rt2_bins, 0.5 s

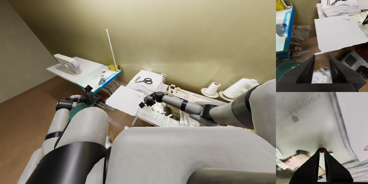R 486 -26 17, 9 7 -99, 80 58 11, 12. L 475 433 148, 58 -44 -68, -61 -79 -1, 39. Base. Camera 63 61 669, 68 2 -74, 0 -100 -2

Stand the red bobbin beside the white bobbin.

0 130 128 128 128 127 128 255 128 128 128 128 128 128 143 128 128 128
